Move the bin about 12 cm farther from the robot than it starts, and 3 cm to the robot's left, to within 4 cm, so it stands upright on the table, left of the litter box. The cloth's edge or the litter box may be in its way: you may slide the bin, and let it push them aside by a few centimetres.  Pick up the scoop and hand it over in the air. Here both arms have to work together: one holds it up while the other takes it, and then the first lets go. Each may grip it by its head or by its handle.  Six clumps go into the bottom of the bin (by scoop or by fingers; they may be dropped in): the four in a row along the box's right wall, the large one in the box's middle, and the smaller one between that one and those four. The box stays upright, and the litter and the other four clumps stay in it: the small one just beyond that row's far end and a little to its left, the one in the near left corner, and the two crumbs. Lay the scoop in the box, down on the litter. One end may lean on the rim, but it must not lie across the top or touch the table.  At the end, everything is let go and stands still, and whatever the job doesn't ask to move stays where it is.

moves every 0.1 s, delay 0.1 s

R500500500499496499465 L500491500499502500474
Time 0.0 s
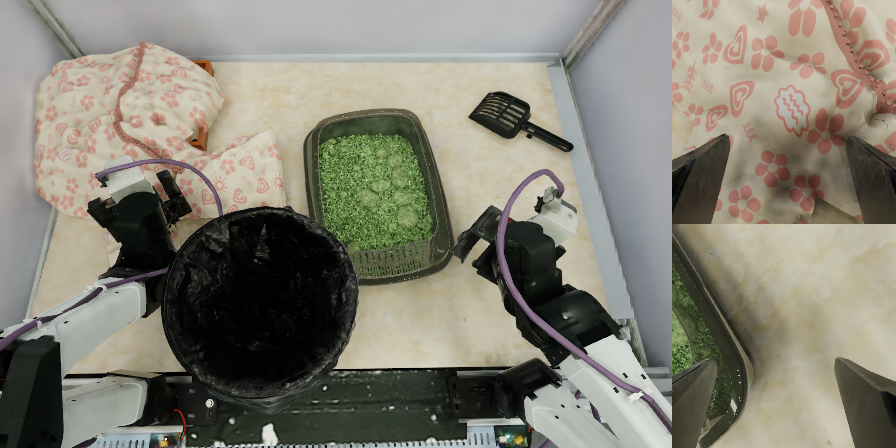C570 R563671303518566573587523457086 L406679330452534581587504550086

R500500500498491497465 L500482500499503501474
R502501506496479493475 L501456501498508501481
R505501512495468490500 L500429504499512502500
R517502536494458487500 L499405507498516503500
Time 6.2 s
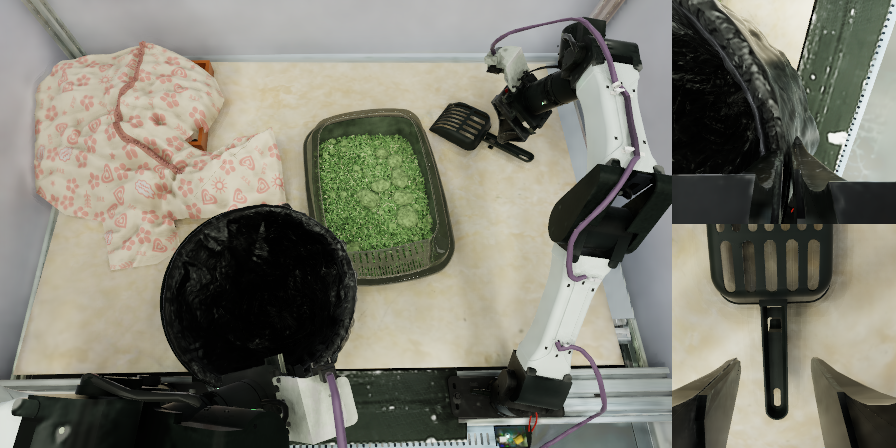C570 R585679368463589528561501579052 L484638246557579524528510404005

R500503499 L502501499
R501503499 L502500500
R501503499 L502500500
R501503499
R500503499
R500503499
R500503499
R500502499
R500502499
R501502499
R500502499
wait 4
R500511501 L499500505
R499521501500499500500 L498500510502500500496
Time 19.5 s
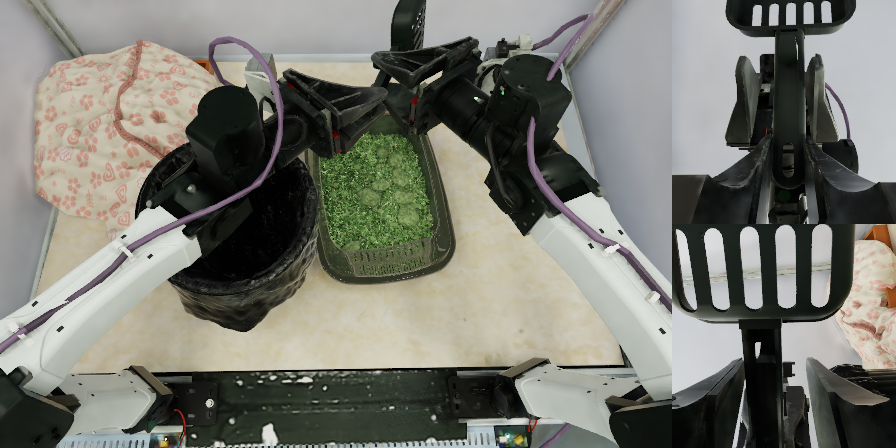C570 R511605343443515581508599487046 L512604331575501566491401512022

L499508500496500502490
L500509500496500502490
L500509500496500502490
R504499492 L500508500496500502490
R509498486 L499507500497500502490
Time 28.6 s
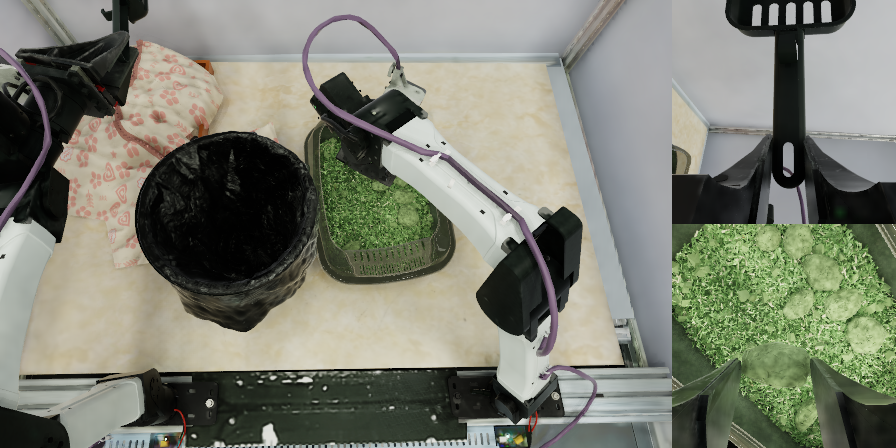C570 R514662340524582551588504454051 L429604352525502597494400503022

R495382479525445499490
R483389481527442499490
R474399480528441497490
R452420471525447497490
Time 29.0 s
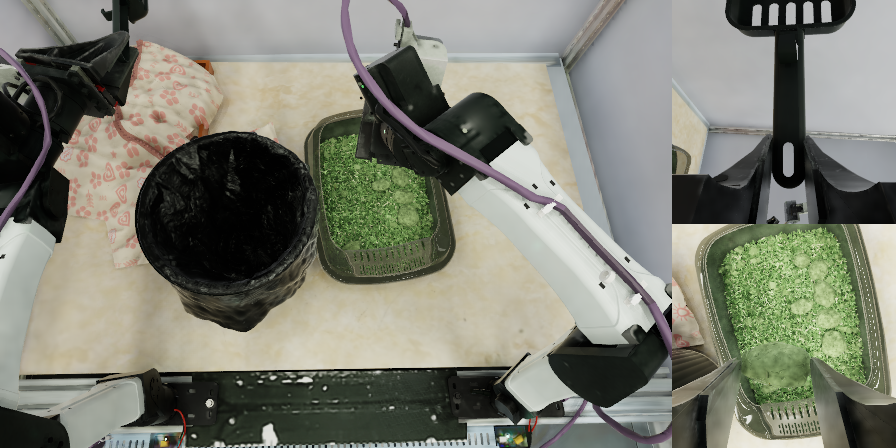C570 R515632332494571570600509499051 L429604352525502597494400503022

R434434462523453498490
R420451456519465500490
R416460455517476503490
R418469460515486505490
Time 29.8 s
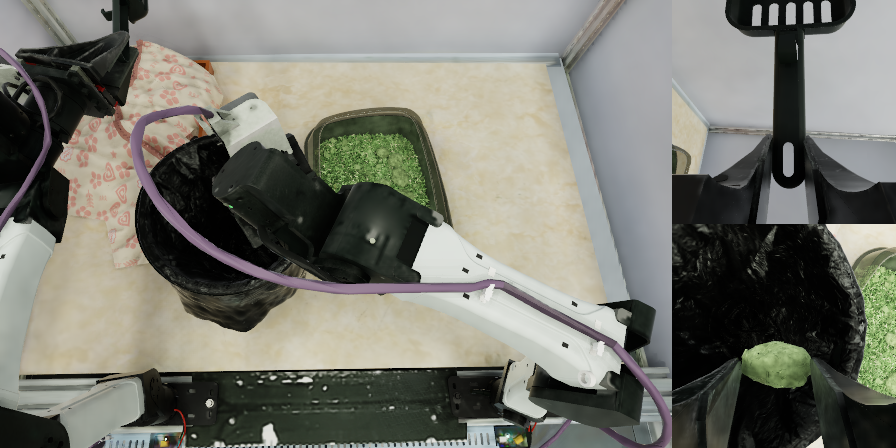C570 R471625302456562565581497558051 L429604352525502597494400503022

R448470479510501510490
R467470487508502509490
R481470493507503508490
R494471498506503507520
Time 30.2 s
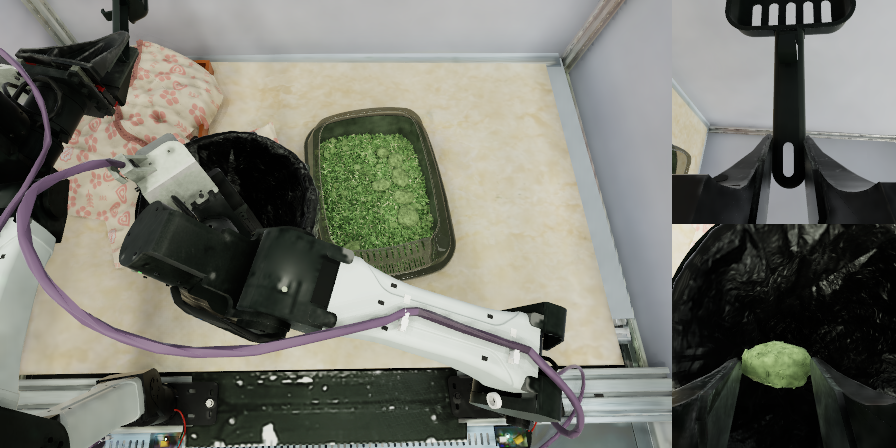C570 R453626294451557566579497561051 L429604352525502597494400503022

R501470501505503507520
R503470501505503506519
R503471501504502506500
R502471500504502506500
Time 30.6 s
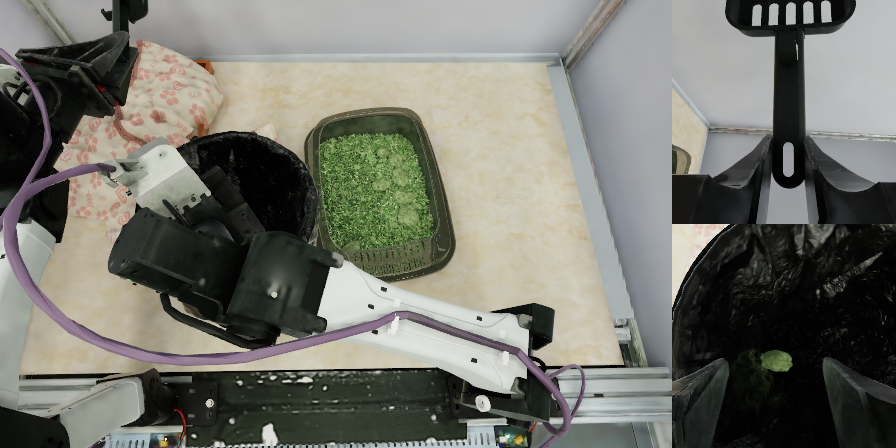C570 R452626294452556567580496560069 L429604352525502597494400503022

R502474500504502506500
R501478500504502505500
R501485499503501504500
R501488500502500503500
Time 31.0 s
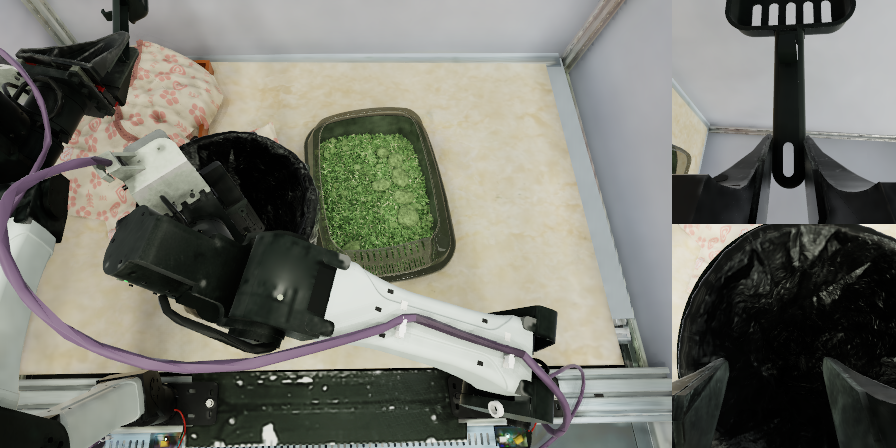C570 R452622294451553569581497559069 L429604352525502597494400503022

R501490500501500503500
R501491501501500503500
R501491501
R501491501
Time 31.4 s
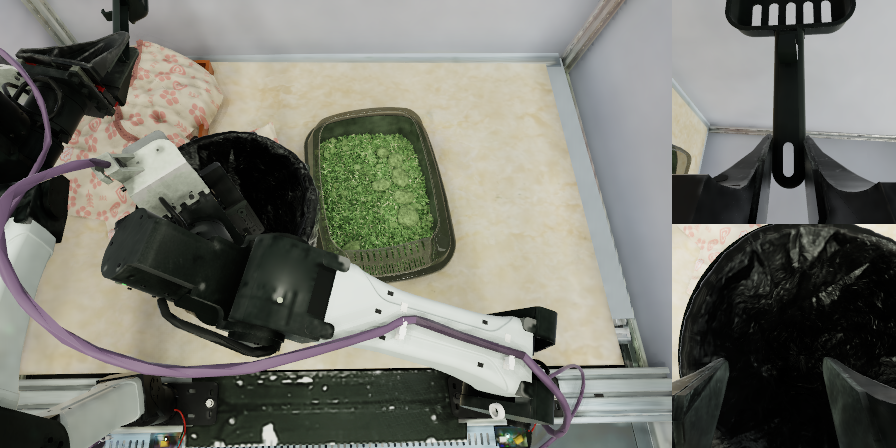C570 R452621294451552570581497559069 L429604352525502597494400503022

R502492500
R502494500
R501498500
hold
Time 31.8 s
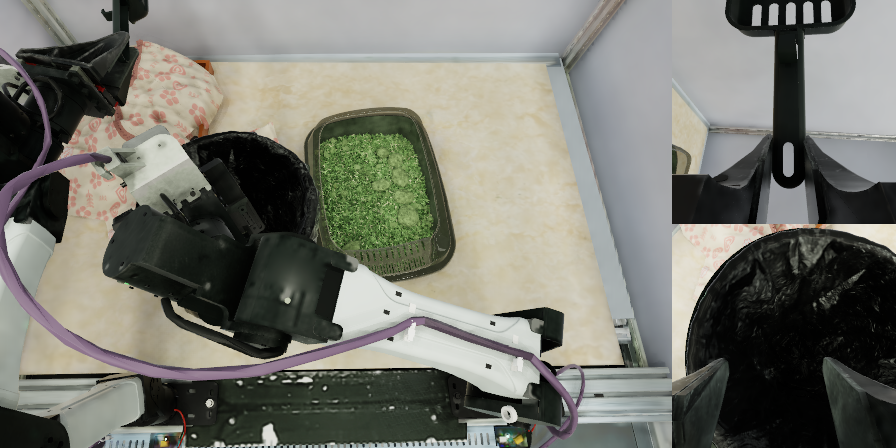C570 R452618294450550570581499558069 L429604352525502597494400503022

R500505500
R500506500
R500506500
R500505500
R500506500
R500505500
R500505500
R500502500
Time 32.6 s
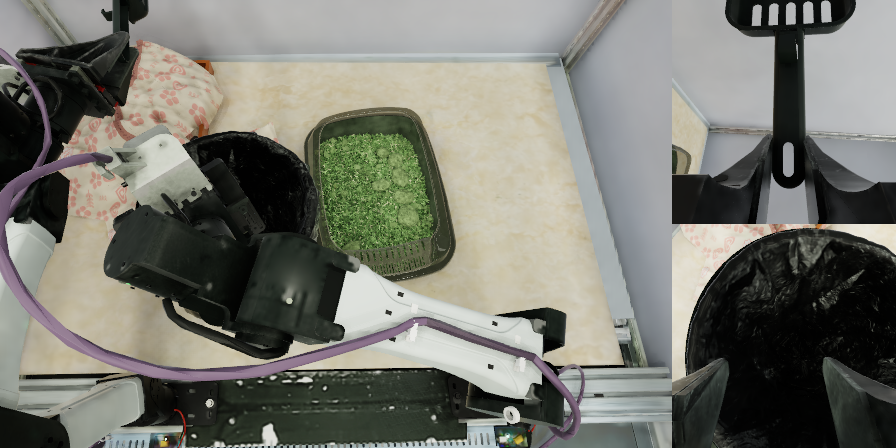C570 R452619294450551570581499558069 L429604352525502597494400503022

hold
hold
R507501505499499499479
R515501509499498499479
R537498522499496498484
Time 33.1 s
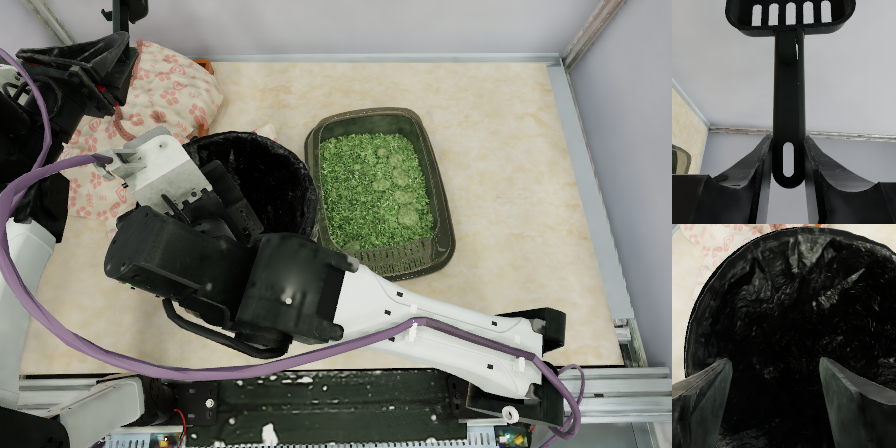C570 R453620294451552570581498559057 L429604352525502597494400503022

R556490532499494500500
R572480543499493502500
R576474545500491504500
R572477543500487503500
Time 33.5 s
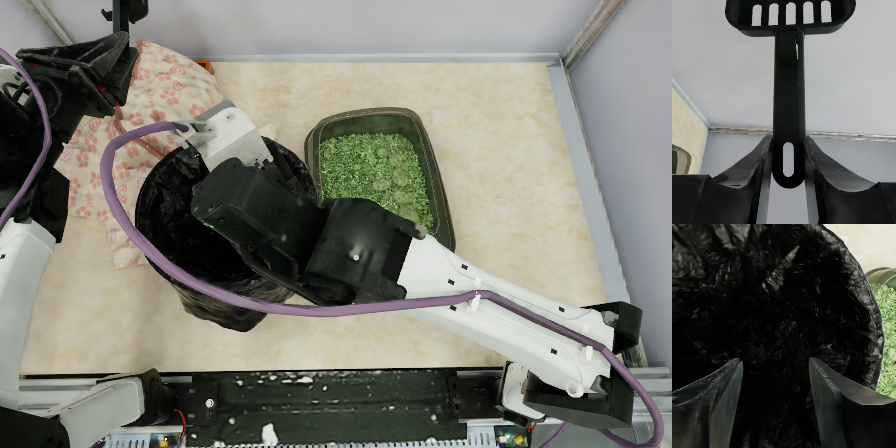C570 R472621305453556568581495559049 L429604352525502597494400503022

R568488540499484500500
R563503540497479496500
R560515540495475494500
R547539535492464489500
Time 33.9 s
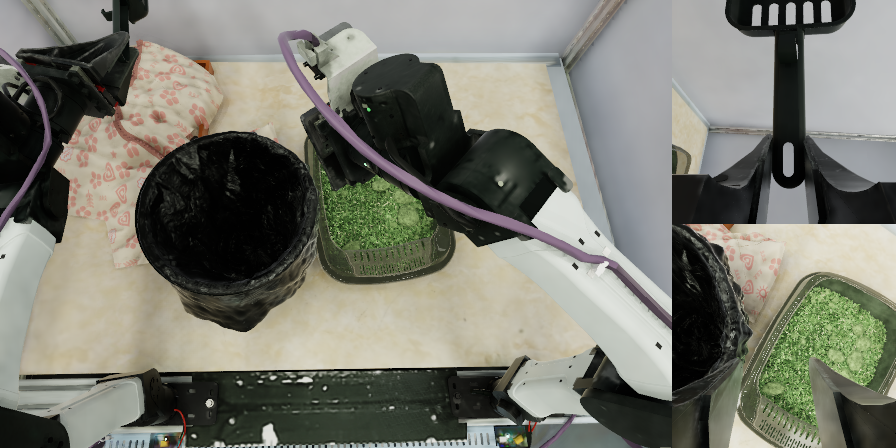C570 R499616322450556566578496563049 L429604352525502597494400503022

R536560529490455485500
R514584522486445481500
R499597518484440480500
R493595513485440482500
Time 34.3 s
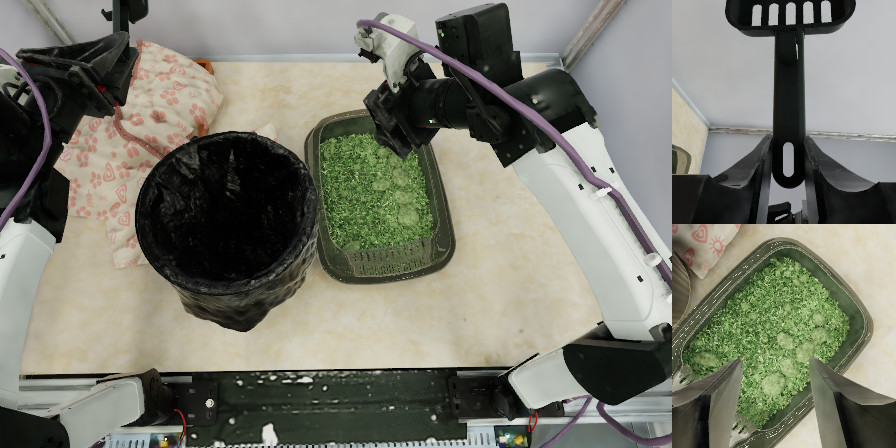C570 R515633337444570544555491583049 L429604352525502597494400503022

R495589509486443485500
R498574500490457491500
R499562494492469496500
R501544486494481501500
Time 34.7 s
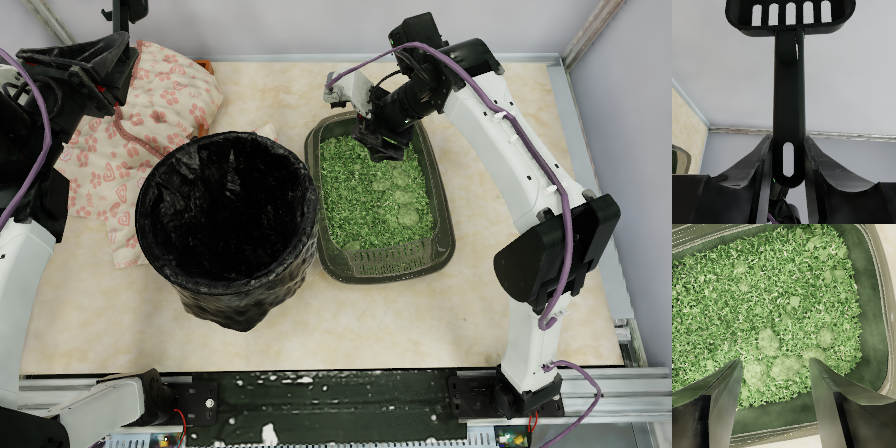C570 R514661344447585508509496599049 L429604352525502597494400503022

R499529489496489504500
R497519493496494505500
R495507497497497505500
R494498499498498506500
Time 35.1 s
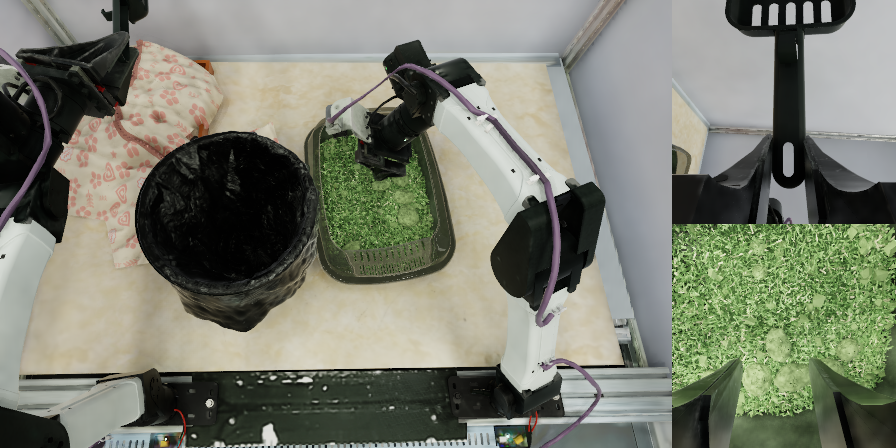C570 R516671341450586500498499600049 L429604352525502597494400503022

R495498497497498506500
R495498496497498505500
R496498496496498505500
R496498496496499504500
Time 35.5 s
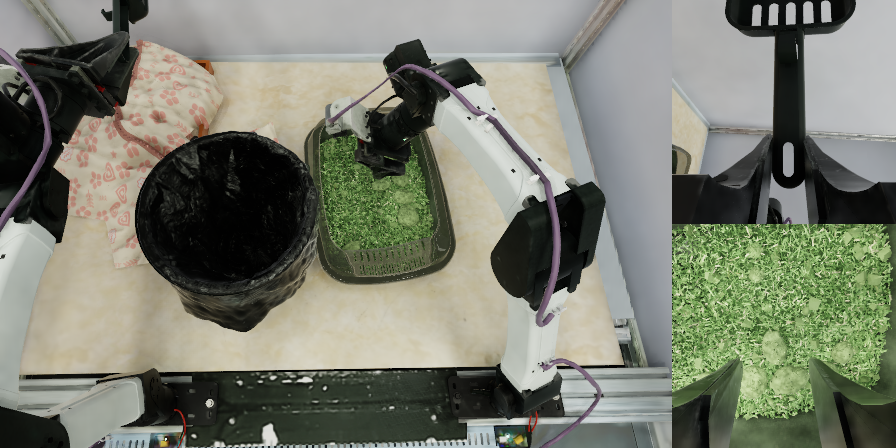C570 R515671342448586500497498600049 L429604352525502597494400503022

R497499496497499503500
R498501497497500502500
R499503497
R500503498
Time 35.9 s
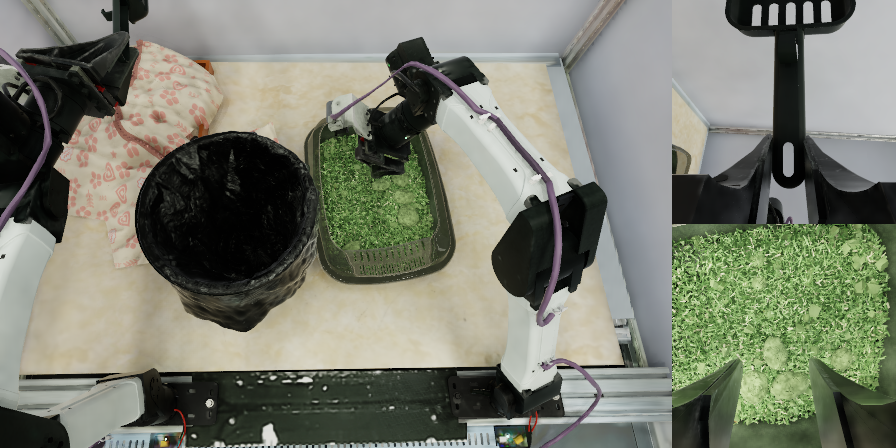C570 R514670341445583498496500600049 L429604352525502597494400503022

R501503499
R501502500
hold
hold
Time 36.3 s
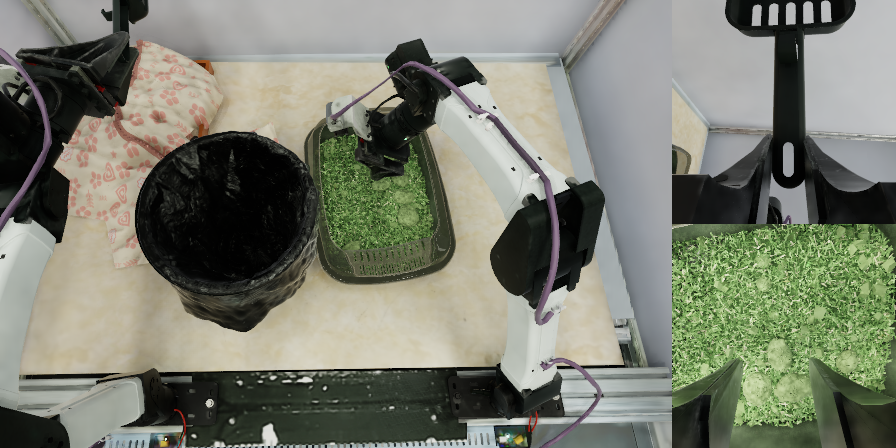C570 R514671341445583497496501600049 L429604352525502597494400503022

hold
R500507500
R500514499500500498500
R502528498
R505540497500500496500
R510545500500500497500
R513542505503500498500
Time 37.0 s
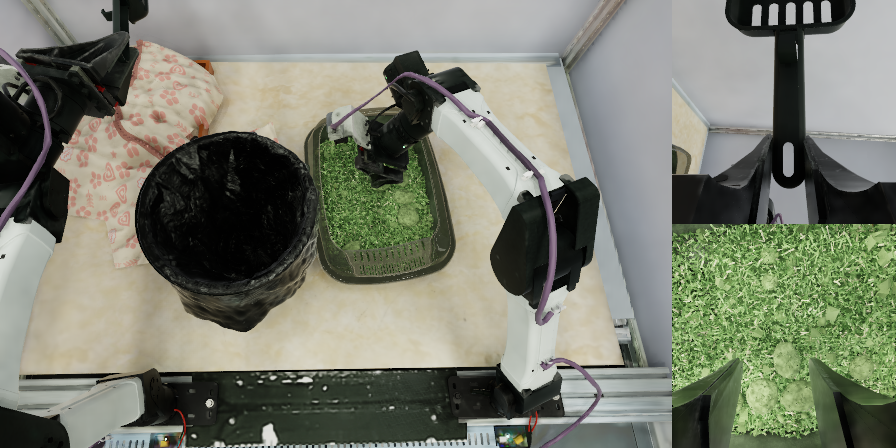C570 R515678339446584494496505600049 L429604352525502597494400503022

R514537509504500499500
R514537508504500499500
R510530506504500499500
R506526503504499499500
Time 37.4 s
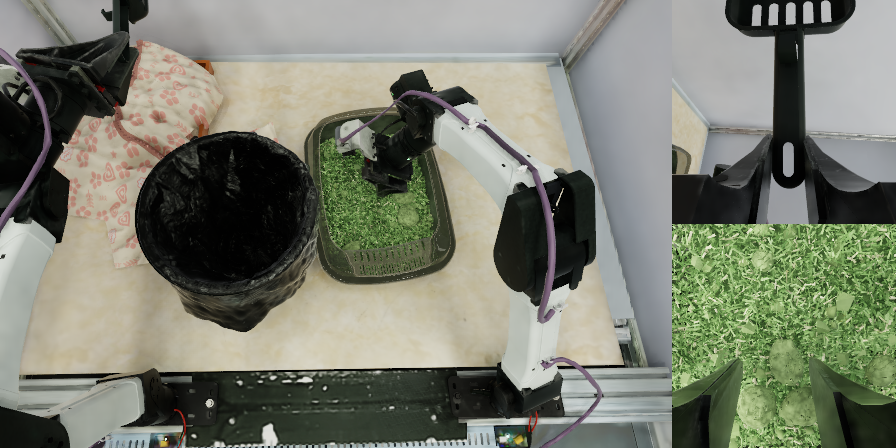C570 R519688340447584495498505600049 L429604352525502597494400503022

R503518502503499499500
R502512502503499499500
R502508501
R502508499
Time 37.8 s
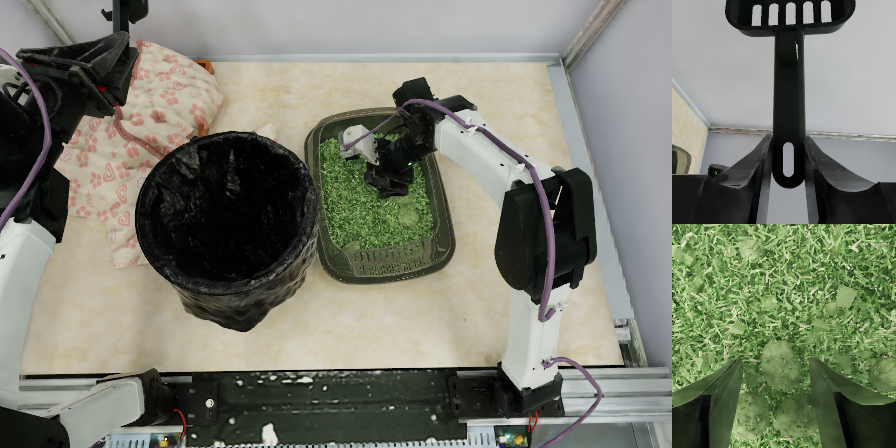C570 R520691341446584497498503600049 L429604352525502597494400503022

R502508497501499498460
R502508497501499498460
R502506498501499498463
R502503500501499498474
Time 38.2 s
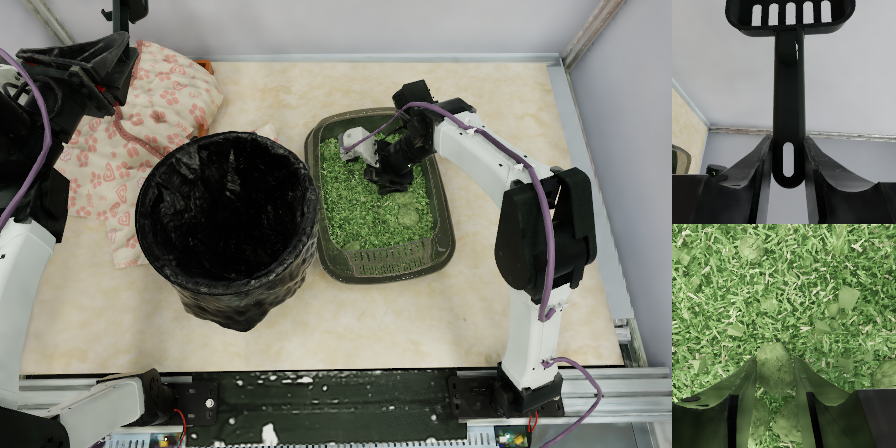C570 R520692340446584497498503600027 L429604352525502597494400503022

R503503500501499498474
R503502500501500498474
R502502500
R502502500
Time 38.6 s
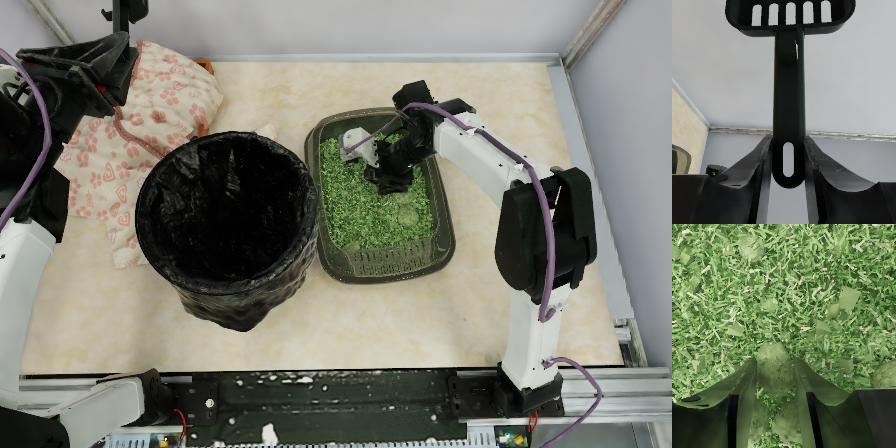C570 R520693340446584497497502600027 L429604352525502597494400503022

R502502500
R502502499
R501502499
R501502499
R501501499
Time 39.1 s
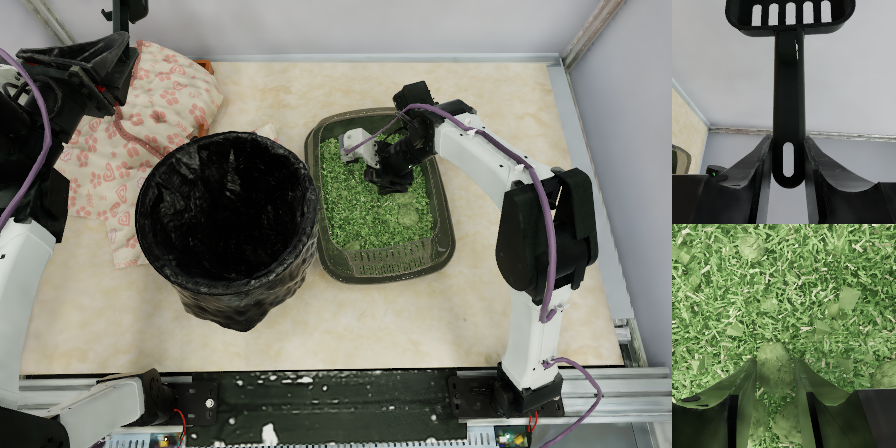C570 R520693340446584497497501600027 L429604352525502597494400503022

R501502499
R501502499
R501501499
hold
hold
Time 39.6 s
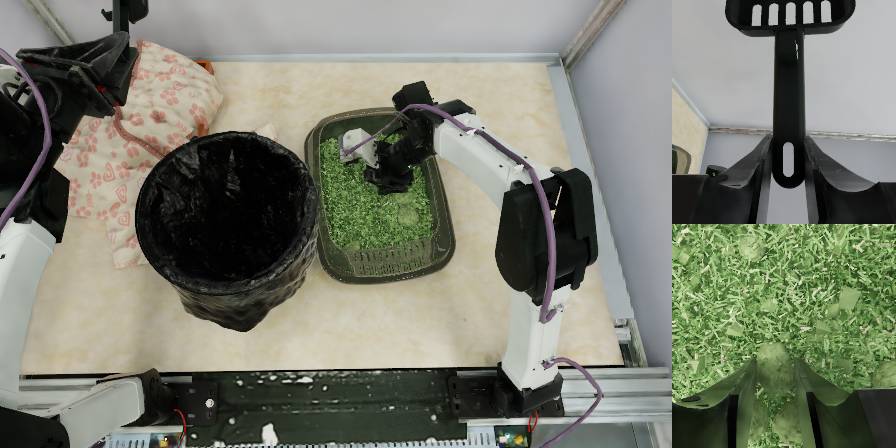C570 R520693340447585497497501600027 L429604352525502597494400503022

hold
R499493499
R497485499
R492468499
R487450500
R483432500
R478421499499500505490
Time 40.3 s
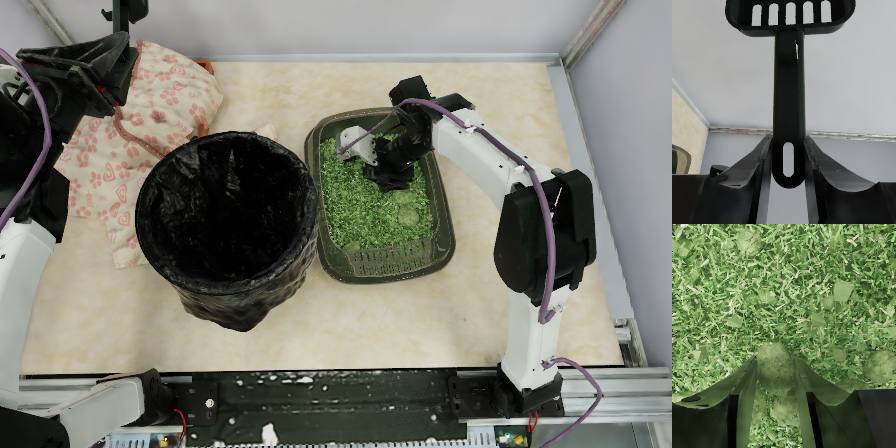C570 R521688341452587499497499600027 L429604352525502597494400503022

R482410491498502508490
R487405484497505510490
R489402473498514517490
R488396466500522524490
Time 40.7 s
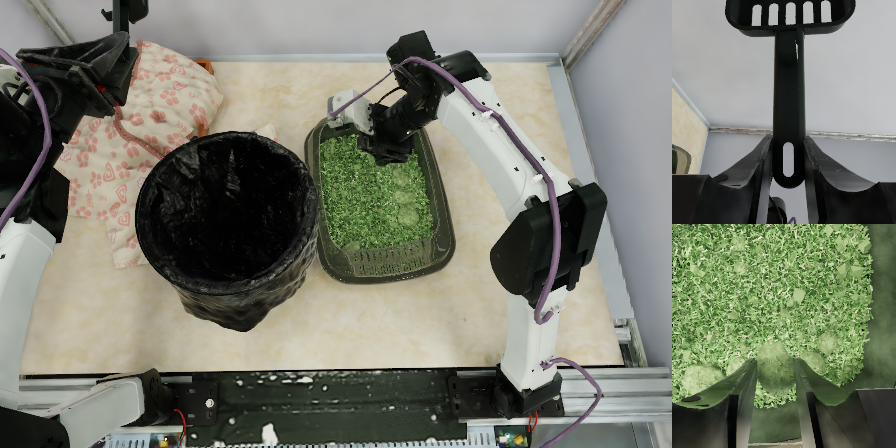C570 R517666344450586504500495600027 L429604352525502597494400503022

R485387461504529531490
R480378464510532537490
R467380469513533540490
R456388471514532540490
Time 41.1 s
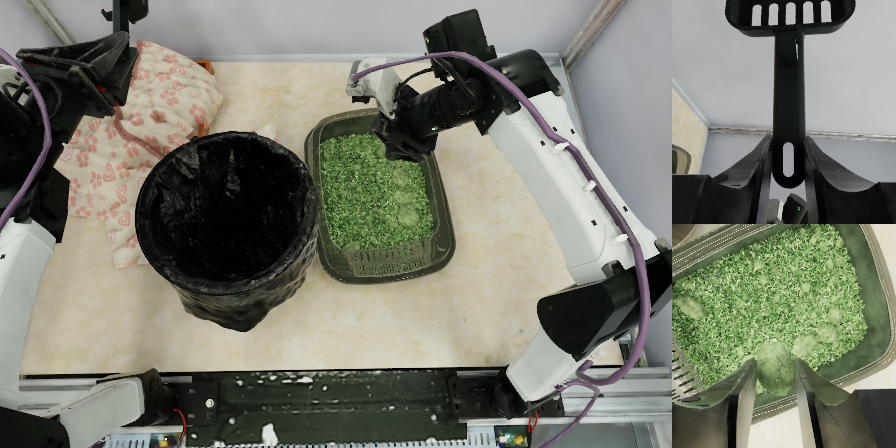C570 R518641333440576525529492595027 L429604352525502597494400503022

R436412473511528536490
R423432474509524531490
R414457477506519525490
R411472481504515520490
